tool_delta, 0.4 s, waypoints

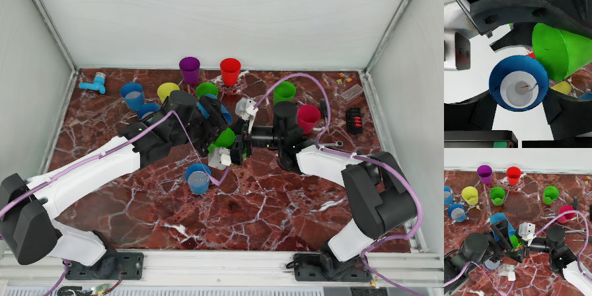R 1 747 463, -98 15 13, -16 -14 -98, 69. L -22 666 506, 64 53 55, -48 84 -25, 70. Camera 923, 0 86 52, 100 -1 0

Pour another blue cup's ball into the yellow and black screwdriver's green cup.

R500500500500500500496 L498481490508486519496
